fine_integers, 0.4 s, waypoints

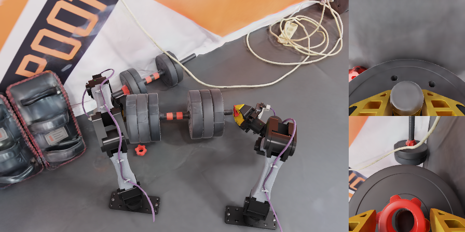R 424 -151 107, 59 81 1, 3 -1 -100, 50. L 319 343 104, 4 -26 -97, 98 21 -1, 25. Camera -361 20 1265, 53 7 -84, 13 -99 0
42433,-15133,10748,-15159,4678,-5196,5012,31912,34278,10357,18447,22799,-2553,2450

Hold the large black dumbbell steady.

45573,-16655,10399,-19244,2904,-7311,836,31772,34338,10381,18196,22185,-1204,0
